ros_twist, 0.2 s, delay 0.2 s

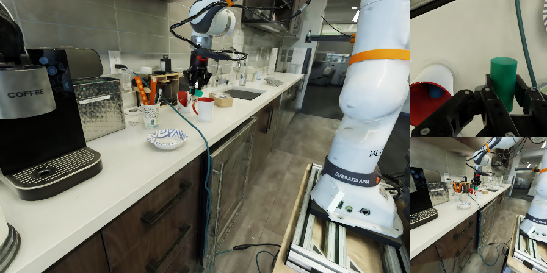R 594 -82 170, 2 9 -100, 34 93 9, 29. Camera 86 637 351, 48 -77 -41, -84 -55 5

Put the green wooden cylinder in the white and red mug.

twist: {linear: {x: 0.018, y: -0.143, z: -0.010}, angular: {x: -0.09, y: 0.04, z: 0.06}}
gripper: {position: 0.000}
